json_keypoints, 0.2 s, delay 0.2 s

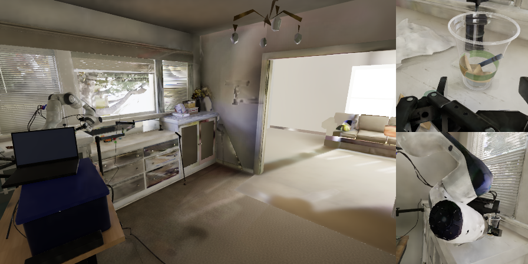R 566 -201 65, 66 65 -38, 70 -72 0, 88. Camera -2048 -81 601, 79 -56 -25, -58 -82 0
{"arm": {"points": [486.3, -278.8, 110.2, 528.5, -162.6, 65.2, 603.6, -240.2, 64.7]}}

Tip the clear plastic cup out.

{"arm": {"points": [493.0, -282.9, 108.7, 535.1, -166.4, 64.3, 610.6, -243.9, 64.2]}}
